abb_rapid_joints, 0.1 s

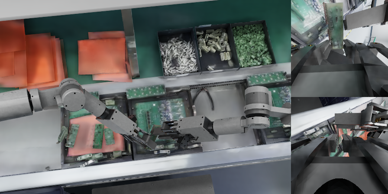R joints 131 -64 -145 -106 46 53 -74, 298 -31 280, 21 68 -70, 35 62 71, 14. L joints 40 73 -16 -82 -92 49 -29, 272 14 257, -36 -61 -70, -38 -59 71, 33. Camera 18 53 1238, 40 -5 -91, -12 -99 0
T_ROB_R: MoveAbsJ [130.7,-63.9,-145.2,-106.2,46.0,52.7,-74.2], vmax, fine, tool0;
T_ROB_R: g_MoveTo 13.7;
T_ROB_L: MoveAbsJ [40.0,73.4,-16.4,-82.2,-92.5,49.3,-28.6], vmax, fine, tool0;
T_ROB_L: g_MoveTo 32.5;

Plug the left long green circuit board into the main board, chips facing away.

T_ROB_R: MoveAbsJ [131.1,-65.6,-146.0,-103.9,45.5,52.5,-74.6], vmax, fine, tool0;
T_ROB_R: g_MoveTo 13.6;
T_ROB_L: MoveAbsJ [39.8,73.4,-16.5,-82.2,-92.5,49.3,-28.6], vmax, fine, tool0;
T_ROB_L: g_MoveTo 22.8;
